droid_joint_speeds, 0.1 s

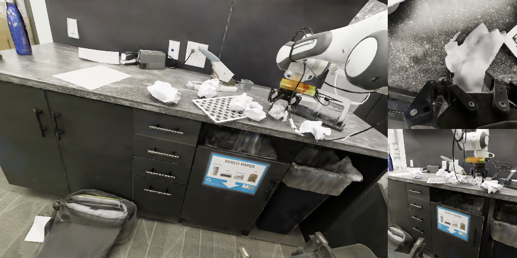R joints -18 59 -1 -52 0 117 9, 771 -259 19, 8 -4 -100, 47 88 0, 68. Camera 32 367 358, 82 -24 -52, -18 -97 18

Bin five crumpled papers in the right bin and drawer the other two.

[0.00, 0.02, 0.01, 0.05, -0.01, -0.04, 0.00, 0.69]
